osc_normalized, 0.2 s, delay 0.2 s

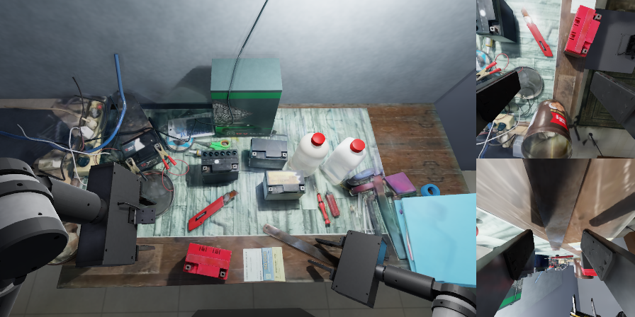R 443 -160 26, 32 64 -70, -90 44 0, 56. L 490 258 237, 2 -18 -98, -100 -8 -1, 86. Camera 403 74 773, 41 -1 -91, -1 -100 1

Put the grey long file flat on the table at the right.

[-0.043, -0.086, 0.185, 0.000, 0.000, 0.000, -0.26, 0.000, 0.000, 0.000, 0.000, 0.000, 0.000, -1.00]
